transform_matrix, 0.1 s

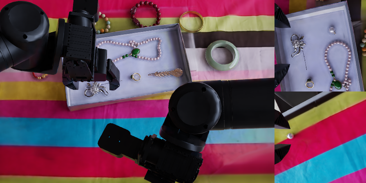R 245 -43 39, 0 0 -100, 91 -42 0, 31. L 446 109 54, 0 0 -100, -3 -100 0, 72. Camera 145 7 851, 34 0 -94, -1 -100 -1
right matrix: 0.417 0.909 0.002 0.245 0.909 -0.417 -0.004 -0.043 -0.003 0.003 -1.000 0.039; gripper: 0.031
left matrix: 1.000 -0.028 0.005 0.446 -0.028 -1.000 -0.002 0.109 0.005 0.002 -1.000 0.054; gripper: 0.072

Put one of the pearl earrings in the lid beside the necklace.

right gripper: 0.030
left matrix: 1.000 -0.024 0.006 0.447 -0.024 -1.000 -0.004 0.110 0.006 0.004 -1.000 0.061
